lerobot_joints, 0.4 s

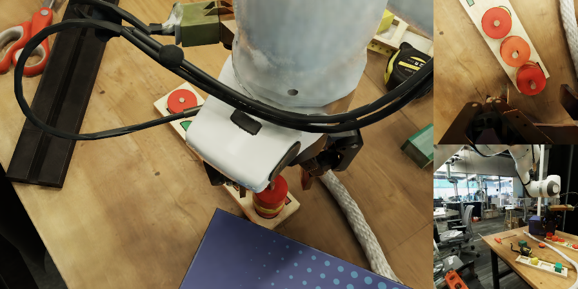R joints 0 47 2 -81 -1 127 -54, 722 23 75, -2 0 -100, -82 57 2, 57. Camera 911 149 571, -31 -35 -88, -75 66 0
{"j1.pos": 0.3, "j2.pos": 47.0, "j3.pos": 1.9, "j4.pos": -81.2, "j5.pos": -0.8, "j6.pos": 127.0, "j7.pos": -53.7, "grip.pos": 70}

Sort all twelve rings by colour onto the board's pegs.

{"j1.pos": 0.3, "j2.pos": 47.5, "j3.pos": 1.7, "j4.pos": -83.1, "j5.pos": -0.6, "j6.pos": 130.7, "j7.pos": -52.7, "grip.pos": 70}
